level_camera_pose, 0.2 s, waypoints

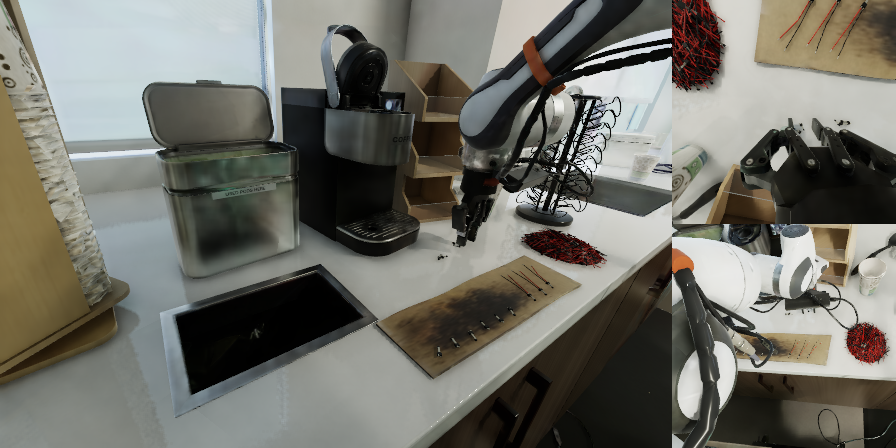R 314 304 605, 1 100 -1, -79 0 -62, 39. Camera 331, 2 42 91, 100 -4 0
R578576401501600499421500438039

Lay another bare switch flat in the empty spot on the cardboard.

R578576402500600500421500438039
